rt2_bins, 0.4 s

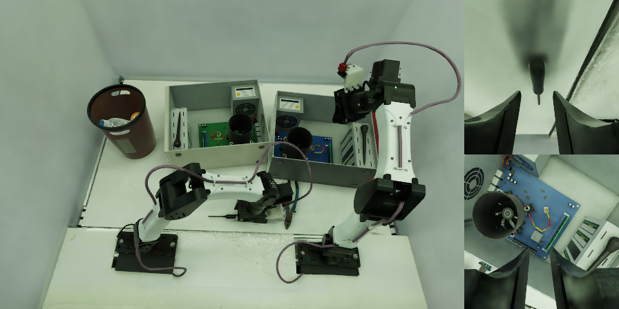R 381 -300 280, 52 31 -80, 46 -89 -5, 24. L 116 1 39, -1 15 -99, -100 -5 0, 37. Camera -170 11 990, 48 3 -88, 6 -100 0

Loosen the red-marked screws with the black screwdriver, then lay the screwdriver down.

0 128 128 128 128 128 128 186 128 128 116 128 128 128 146
